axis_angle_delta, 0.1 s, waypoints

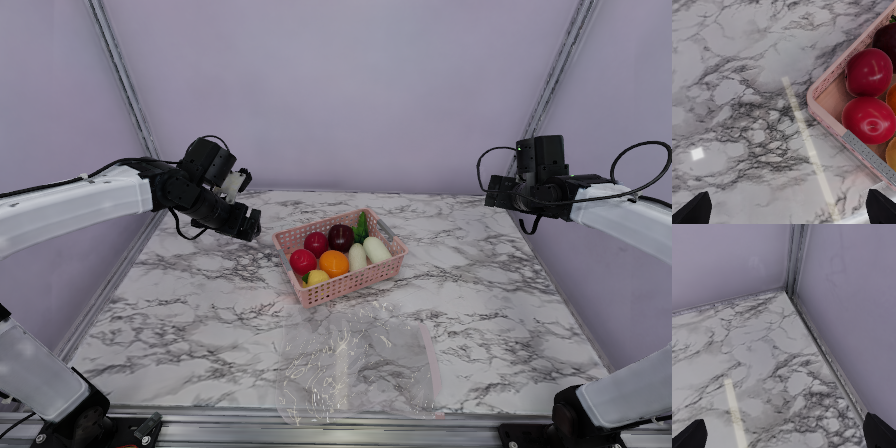R 421 -412 234, 76 -35 -54, -37 -93 6, 93. L 361 211 182, 55 -18 -82, -32 -95 0, 93. Camera -174 3 648, 76 -1 -65, 1 -100 2

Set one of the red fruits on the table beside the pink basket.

left position: -0.1 -8.5 1.3; rotation: 0.07 0.07 -0.99 10.7
